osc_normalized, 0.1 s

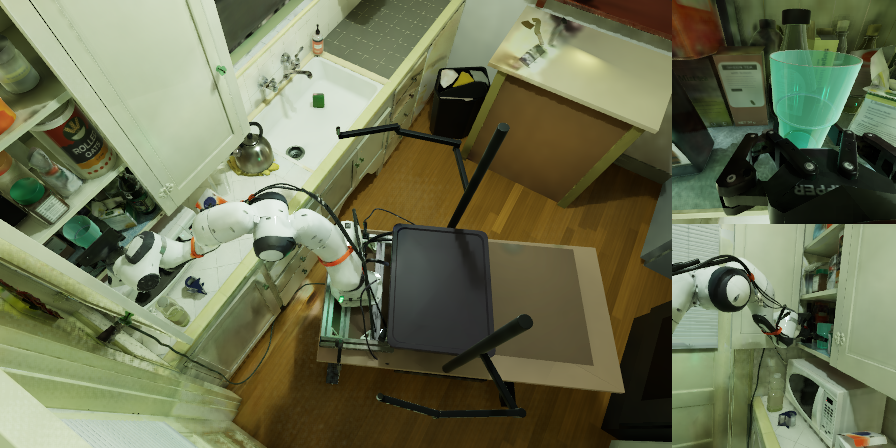R 869 66 415, 85 -45 -26, -47 -88 0, 72. Camera -25 549 1644, 5 -46 -89, -99 -11 0

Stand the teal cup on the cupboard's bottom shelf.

[0.001, 0.001, -0.003, 0.000, 0.000, 0.000, 0.27]
